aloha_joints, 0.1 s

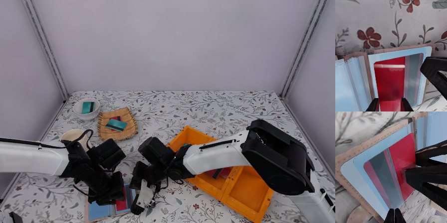R joints 64 132 87 -2 -17 -106, 212 136 18, 5 71 -70, 4 70 71, 0. L joints -50 86 41 -31 8 -66, 160 174 25, 6 -27 -96, 25 -93 28, 25. Camera -165 -3 668, 76 3 -65, 3 -100 -2
[-0.871, 1.507, 0.720, -0.542, 0.135, -1.156, 0.27, 1.110, 2.306, 1.524, -0.037, -0.290, -1.855, 0.00]

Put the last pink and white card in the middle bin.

[-0.843, 1.444, 0.637, -0.448, 0.183, -1.142, 0.27, 1.113, 2.314, 1.529, -0.079, -0.279, -1.849, 0.00]
